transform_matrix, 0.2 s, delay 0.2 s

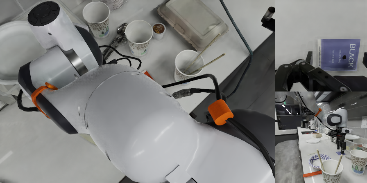R 618 -215 22, -3 0 -100, 56 83 -2, 89. Camera 319 -20 768, 15 -29 -95, -90 -44 0
matrix: -0.830 0.556 -0.027 0.618 0.557 0.831 -0.003 -0.215 0.021 -0.017 -1.000 0.022; gripper: 0.089

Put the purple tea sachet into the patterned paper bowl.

matrix: -0.838 0.546 -0.004 0.622 0.546 0.838 0.000 -0.215 0.004 -0.002 -1.000 0.004
